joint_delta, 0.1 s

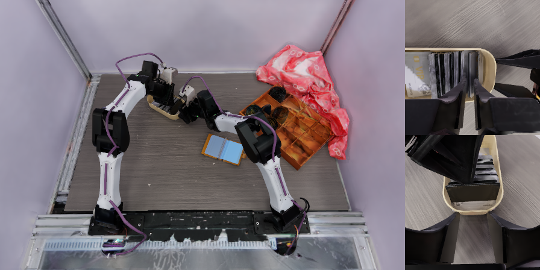R joints 33 133 87 21 -21 -9, 485 70 42, 52 75 -40, 82 -57 -1, 50. L joints -13 136 117 -41 24 10, 517 123 62, 35 -50 -79, -54 -80 27, 13. Camera -158 -29 966, 49 1 -87, -1 -100 -2

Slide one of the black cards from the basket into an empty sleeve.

R500500500500500500501 L507497509518508503501
